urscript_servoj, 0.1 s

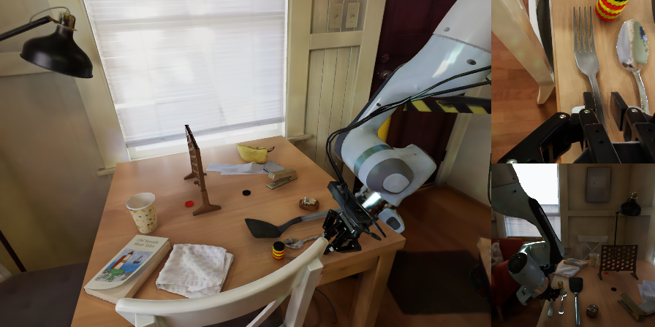R joints -32 24 23 -137 127 166 1, 493 -46 23, 53 26 -81, 62 -77 16, 24. Camera 422 516 584, 42 -78 -47, -89 -45 -6
servoj([-0.5499, 0.4259, 0.3987, -2.3926, 2.2206, 2.8925, 0.0112])
rq_move(186)

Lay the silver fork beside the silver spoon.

servoj([-0.6055, 0.3212, 0.4821, -2.4493, 2.0972, 2.9171, 0.1803])
rq_move(173)
